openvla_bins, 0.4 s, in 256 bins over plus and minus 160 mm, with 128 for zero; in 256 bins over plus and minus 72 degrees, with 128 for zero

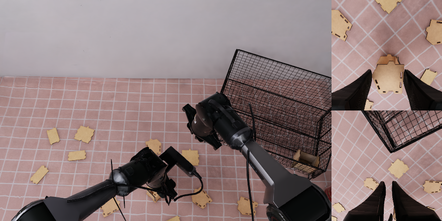R 91 65 856, -9 33 94, 61 76 -21, 12. L -22 211 867, 6 41 91, 71 62 -33, 51. Camera 939, 1 -47 -88

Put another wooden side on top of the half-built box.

128 128 128 128 128 128 29 121 134 125 127 128 128 101
